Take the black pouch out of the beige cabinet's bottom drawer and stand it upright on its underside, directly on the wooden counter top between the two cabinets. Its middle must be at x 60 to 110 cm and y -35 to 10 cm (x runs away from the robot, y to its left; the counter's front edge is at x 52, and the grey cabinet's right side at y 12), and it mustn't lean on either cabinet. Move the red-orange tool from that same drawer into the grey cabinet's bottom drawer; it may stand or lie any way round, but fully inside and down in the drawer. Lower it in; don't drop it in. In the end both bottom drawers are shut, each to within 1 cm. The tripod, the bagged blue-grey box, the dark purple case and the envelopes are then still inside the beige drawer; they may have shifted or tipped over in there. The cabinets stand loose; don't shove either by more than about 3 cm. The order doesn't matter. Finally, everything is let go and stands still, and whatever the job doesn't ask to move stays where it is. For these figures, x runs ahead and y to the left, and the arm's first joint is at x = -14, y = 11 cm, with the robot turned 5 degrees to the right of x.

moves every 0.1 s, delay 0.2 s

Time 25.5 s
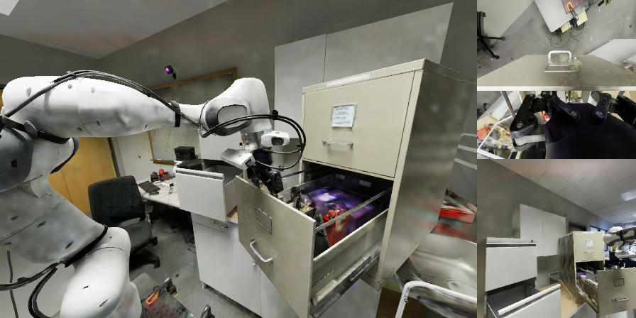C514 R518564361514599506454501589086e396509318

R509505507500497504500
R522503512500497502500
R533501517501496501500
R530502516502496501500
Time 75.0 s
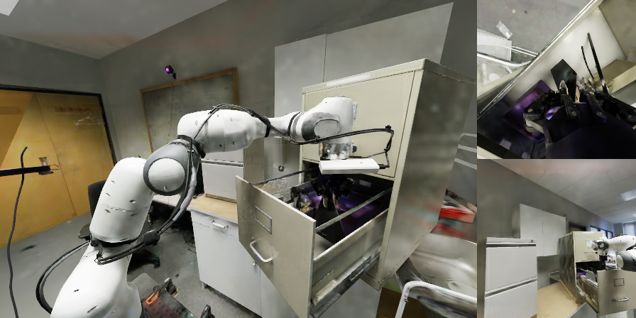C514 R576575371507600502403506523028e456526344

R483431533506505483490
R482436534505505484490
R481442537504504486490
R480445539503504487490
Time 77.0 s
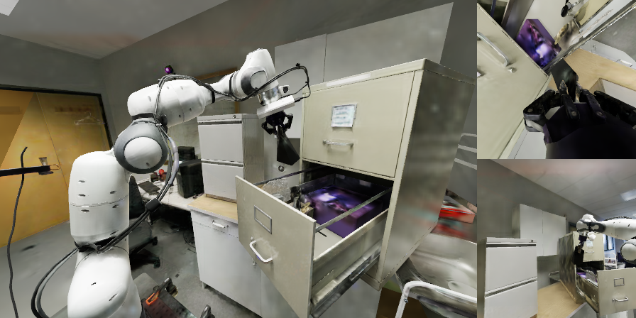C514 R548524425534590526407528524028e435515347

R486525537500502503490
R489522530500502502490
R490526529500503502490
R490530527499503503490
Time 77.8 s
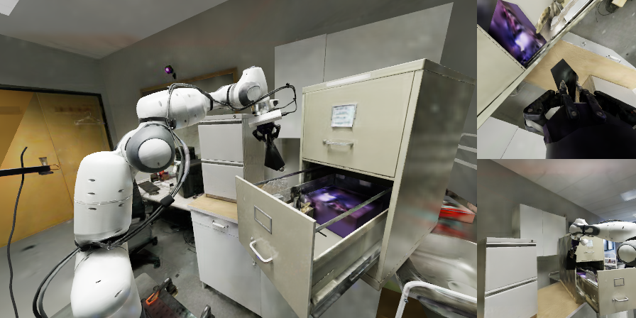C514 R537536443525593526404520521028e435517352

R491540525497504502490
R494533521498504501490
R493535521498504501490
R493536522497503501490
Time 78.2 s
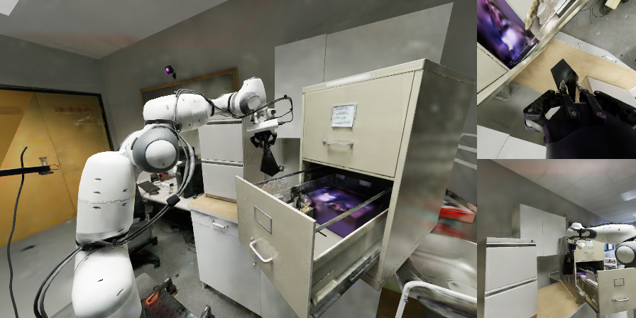C514 R533545449521595524403516521028e436518355

R491540523497503502490
R494533520497503501490
R494535521497504501490
R493537522497504501490
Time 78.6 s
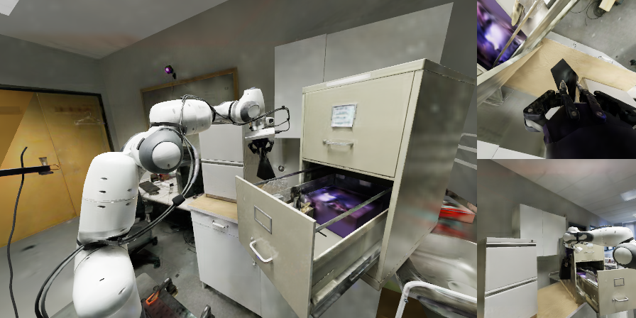C514 R530555455516596522403512520027e437519358

R491541524497504501490
R494534520497503500490
R493535521497503501490
R493537522496503501490
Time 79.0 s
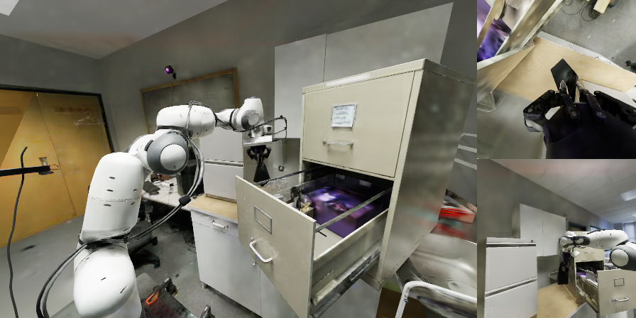C514 R527565461512597520402508520027e439522361

R491540524496503502490
R494533521497503500490
R494534523497503500490
R494535524497504500490
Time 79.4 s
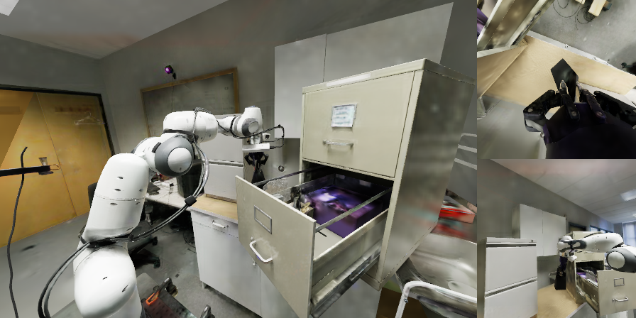C514 R523575466507598517402504520027e440524365

R493538526496504501490
R496531523497503500490
R496533524496503499490
R496535525496503499490
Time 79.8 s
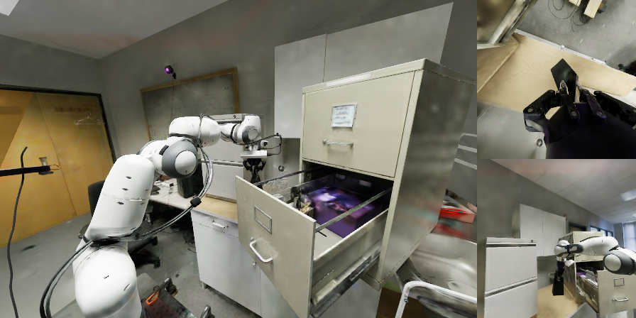C514 R520585471503599514402501520027e442528369

R494539527495504499490
R496532523496504499490
R496535523495504498490
R496536523495503498490
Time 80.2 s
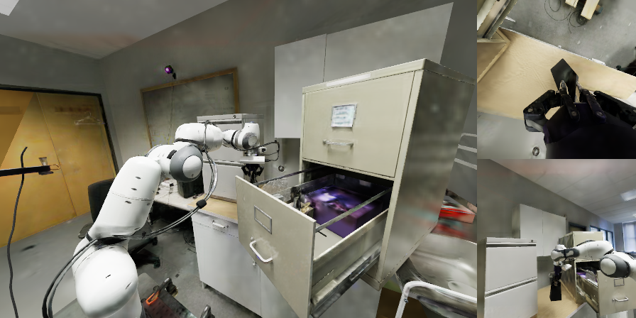C514 R517594476501599511402498520027e444532373

R494540524494503498490
R495533521495503498490
R495535521495503498490
R495537521494504498490
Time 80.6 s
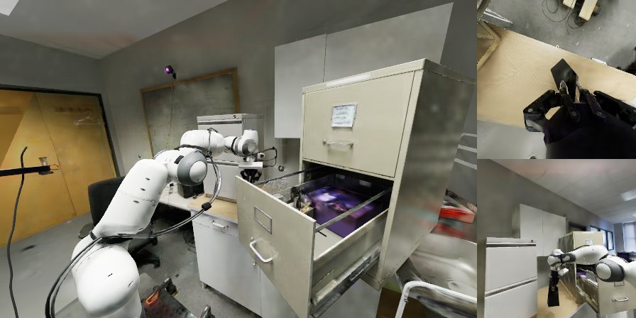C514 R514606482499600507402497521027e445538379

R494538520494504498490
R496529516495503497490
R497528513495503497490
R499524510496503497490
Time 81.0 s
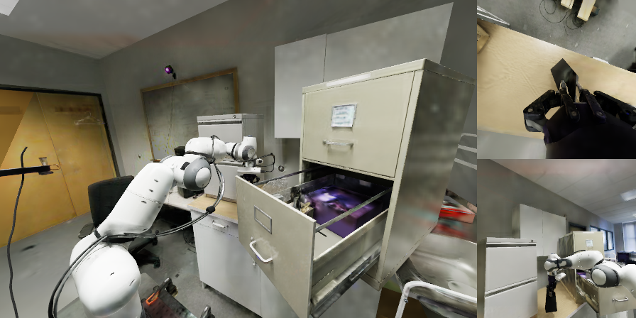C514 R512616487497600504403496522027e447545384

R500518507496503497490
R500518505496503496490
R500517505497502496490
R500517504497502496490
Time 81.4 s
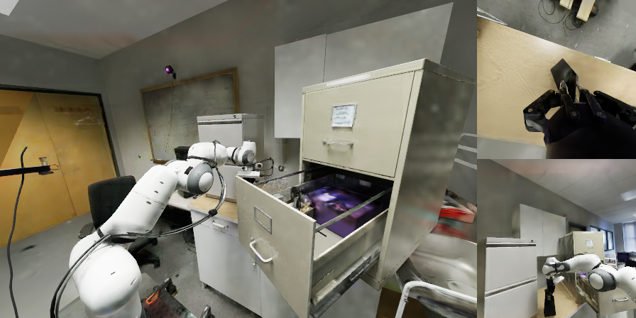C514 R511623489497600502403496523027e448550387

R501513505498502496490
R502512505498502496490
R502512505498502495490
R502513505499502495490
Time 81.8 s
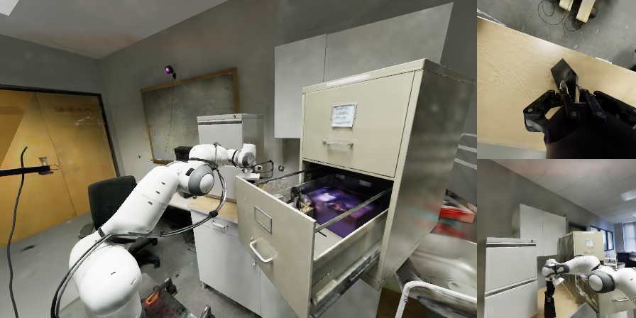C514 R511626489496600501403496523027e448552388

R502514505499502495490
R501515504499502495490
R500513503498502496490
R500510502498502496490
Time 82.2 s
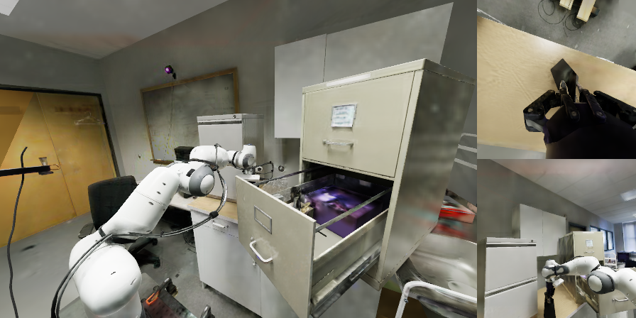C514 R511628490496600501403496523027e448553388

R500507502498502496490
R500505502498502496490
R500504502498502496490
R500504502498502496490
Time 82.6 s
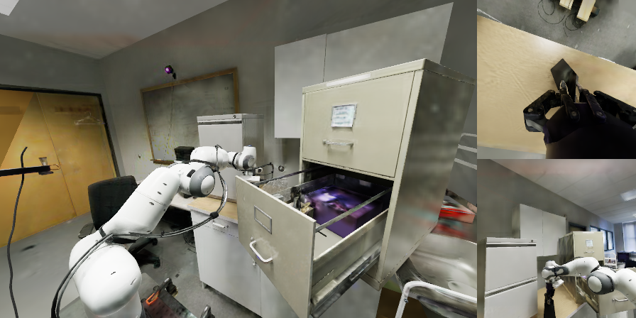C514 R511630490496600501403496523027e448553389

R500504502499502496490
R500504502499501497490
R501503500
R501502498
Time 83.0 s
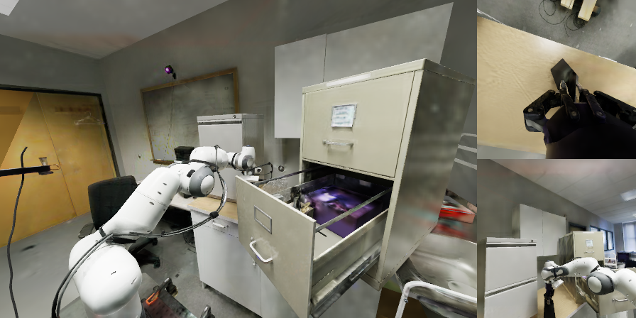C514 R511631491499600500403499524027e448554389

R502501497
R502501497
R501501497
R500501498
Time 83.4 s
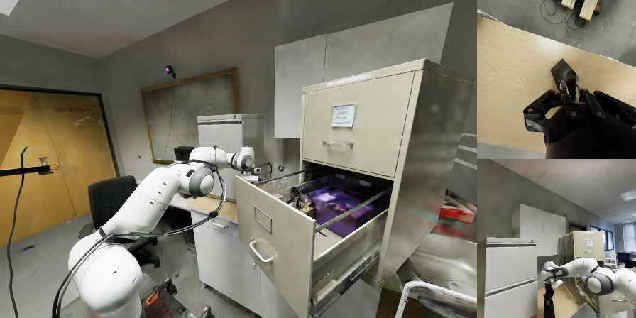C514 R511631491500600500403500524027e447554390

R499501498
R499501499
R499501499
R499501499
R499501499
hold
R499501499
hold
R499501499
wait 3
R499501499500500500538
R499501499500500500538
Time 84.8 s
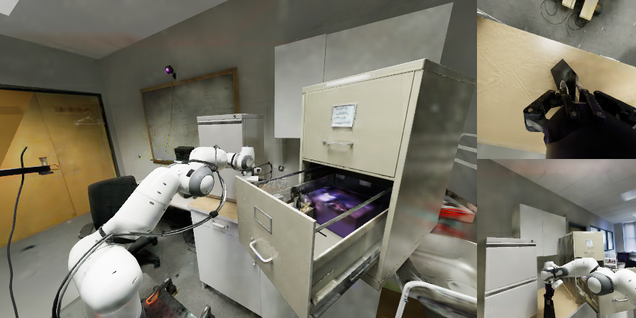C514 R511631491500600500403500524027e447554389

R499501499500500500538
R500499500500500500530
R501496501501500500521
R501494502501500500513
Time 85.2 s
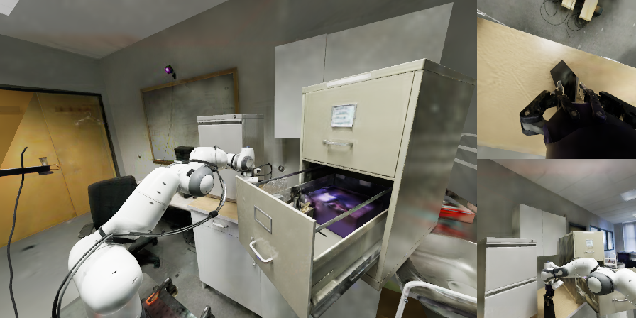C514 R511633490500600499403500524048e447553389

R501494501
R501496501
hold
hold
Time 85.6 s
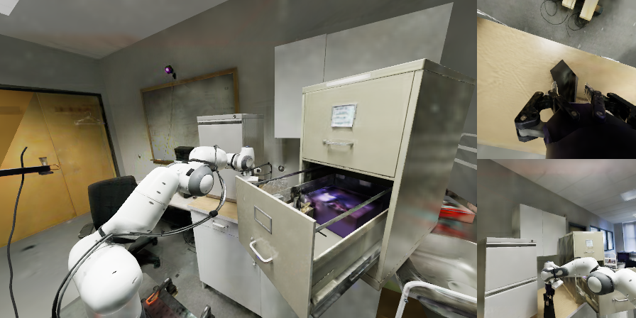C514 R511632490500600500403500524065e447553389

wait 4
R498486499502500499500
R497470496503500498500
R493455489505502497500
R489445480506503497500
R483450468504506497500
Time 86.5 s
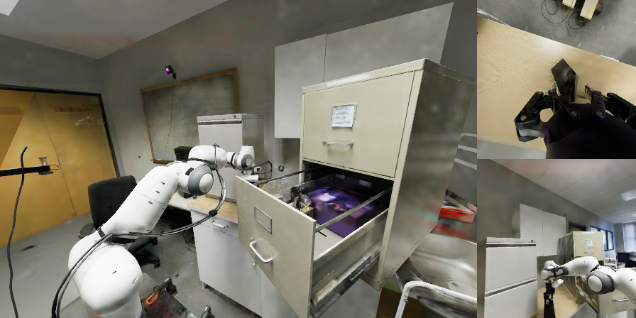C514 R512628491501600501403501524065e447550388

R478460459503509498500
R475471455502511499500
R474478452502512500500
R474481450502512500500
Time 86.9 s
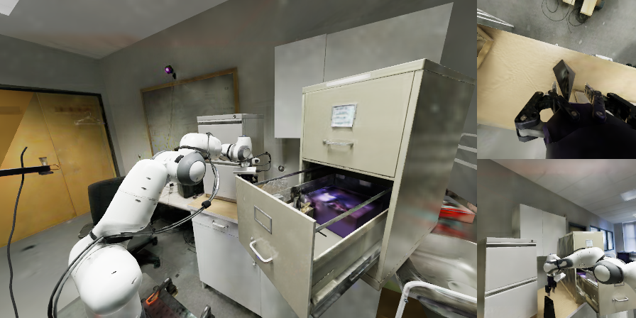C514 R509613485505600505404503528065e442537380

R474481449502513499500
R478485458502511500500
R478484458502511500500
R478483458503511499500
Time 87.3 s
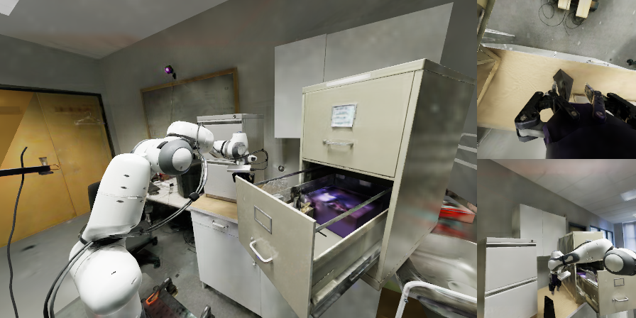C514 R504606473506600505407504538065e435525369

R478481456503512499500
R481484463503510499500
R480482462503511499500
R480481461503511499500
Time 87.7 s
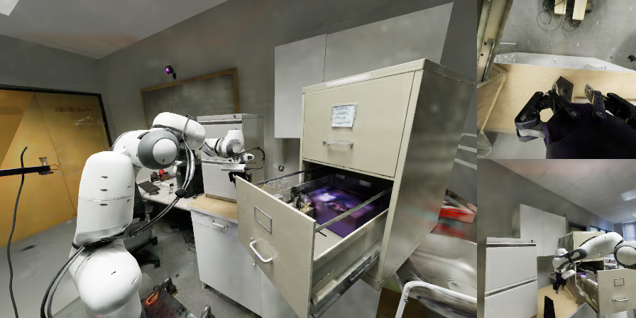C514 R499601462507600505411504546065e429517360

R479480459503512499500
R482483465503510499500
R482482463503511499500
R481482461503511498500
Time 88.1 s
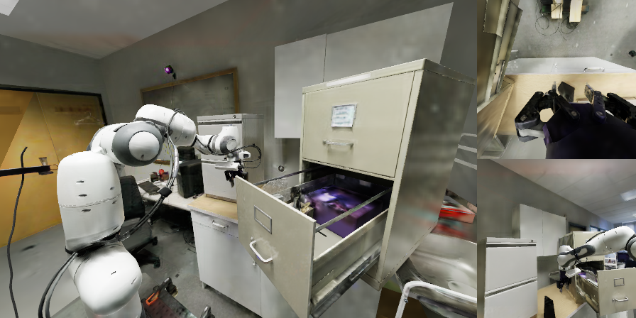C514 R494596452508600505416504554065e422512350

R480481458503512498500
R483484464502510498500
R484482461502511498500
R484482458502511498500
